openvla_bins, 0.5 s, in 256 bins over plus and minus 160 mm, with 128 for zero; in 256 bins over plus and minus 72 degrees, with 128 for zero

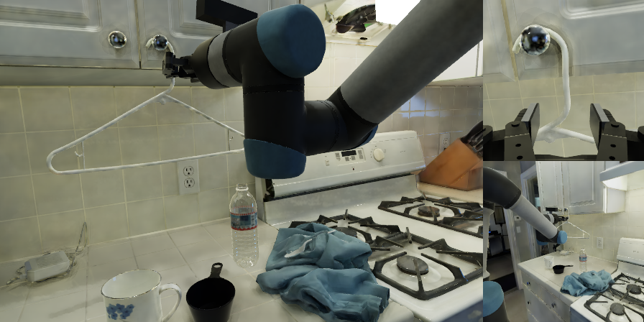R -107 -161 566, -58 -10 81, 81 0 58, 42. Camera 359, -4 -99 -16

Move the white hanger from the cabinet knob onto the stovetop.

116 126 145 128 128 128 101
